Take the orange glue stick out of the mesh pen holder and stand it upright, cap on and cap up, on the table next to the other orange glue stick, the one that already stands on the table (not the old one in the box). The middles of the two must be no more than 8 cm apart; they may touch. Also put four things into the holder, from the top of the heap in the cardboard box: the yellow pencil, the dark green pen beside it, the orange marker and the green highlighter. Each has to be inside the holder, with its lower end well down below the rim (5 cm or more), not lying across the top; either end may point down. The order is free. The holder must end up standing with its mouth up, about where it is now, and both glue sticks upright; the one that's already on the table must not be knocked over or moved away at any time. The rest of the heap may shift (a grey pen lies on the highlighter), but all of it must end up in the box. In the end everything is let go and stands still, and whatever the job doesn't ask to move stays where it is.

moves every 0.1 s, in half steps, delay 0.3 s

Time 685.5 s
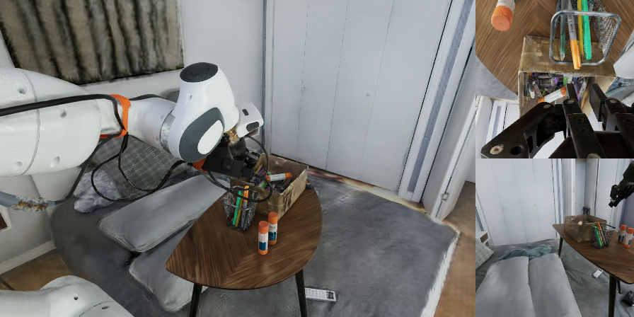C529 R502600408520586547410497544021e425534278

R497496498
hold
hold
hold
hold
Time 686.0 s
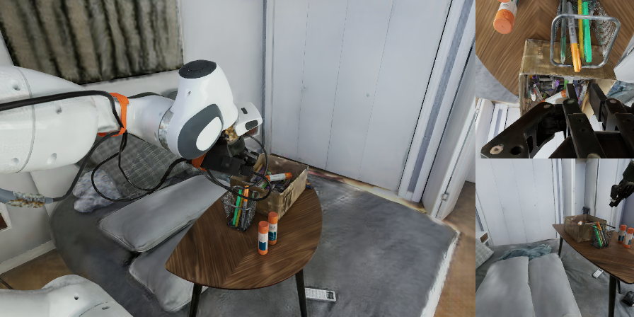C529 R501600408520587544410499544021e424534279

hold
hold
hold
hold
hold
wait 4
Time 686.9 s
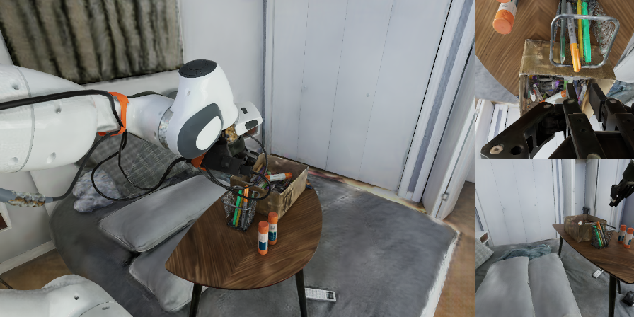C529 R501600408520587544410498544021e423534279

hold
hold
hold
hold
hold
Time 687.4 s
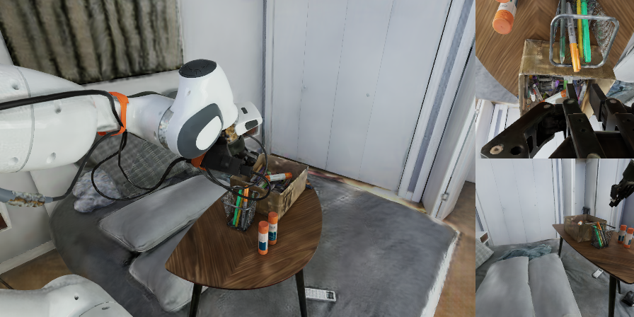C529 R501600408520587544410498544021e423534279

done
